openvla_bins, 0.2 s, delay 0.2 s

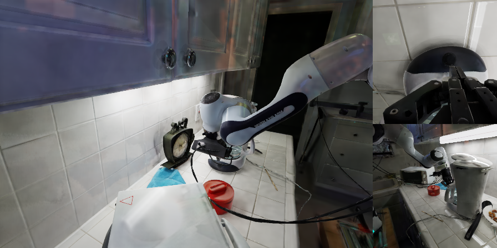R 150 157 859, 20 72 66, -87 -18 47, 0. Camera 523, 3 -94 -34

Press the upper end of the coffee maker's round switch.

131 134 132 128 128 128 0
